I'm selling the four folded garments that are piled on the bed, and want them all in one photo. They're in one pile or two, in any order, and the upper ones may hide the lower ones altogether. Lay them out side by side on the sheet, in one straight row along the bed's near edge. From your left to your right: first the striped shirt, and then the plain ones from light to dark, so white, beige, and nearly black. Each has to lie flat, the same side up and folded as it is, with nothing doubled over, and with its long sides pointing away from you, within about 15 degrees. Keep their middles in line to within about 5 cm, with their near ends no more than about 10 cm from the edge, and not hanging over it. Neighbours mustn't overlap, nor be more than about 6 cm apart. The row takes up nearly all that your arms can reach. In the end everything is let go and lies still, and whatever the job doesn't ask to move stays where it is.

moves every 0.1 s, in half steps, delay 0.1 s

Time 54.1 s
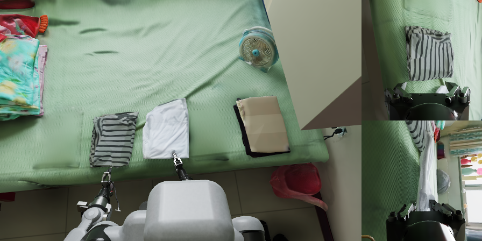C567 R483865359462524590496403524026e563796236 L410839322501567574501426567087e381745192

R491506491e509500513
R491508489e512500515
R493510487
R493508487
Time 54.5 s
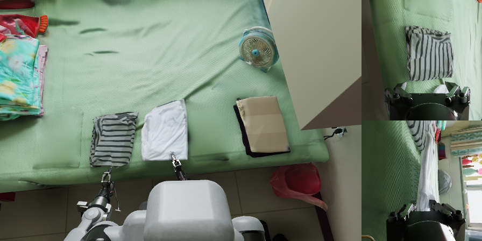C567 R481866357462525589497403525026e564796237 L410839322501567574501426567087e381745192

R495510487
R495512485
R495508491e509498509
R494504495e509498511
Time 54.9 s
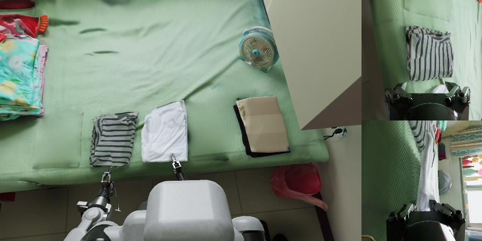C567 R481868355462525589497403525026e564796237 L410839322501567574501426567087e381745192

R496500500
hold
hold
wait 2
R496508502496500500490
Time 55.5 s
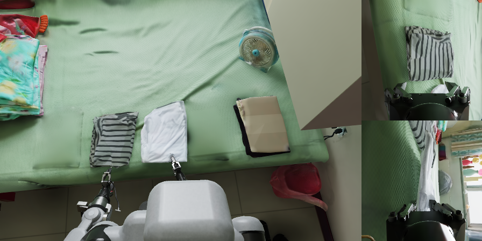C567 R481868354462525589496403525026e565795238 L410839322501567574501426567087e381745192

R494514503494500499490
R495506506494500501521
R497500506494500499521
R509496475496500500521e529492493
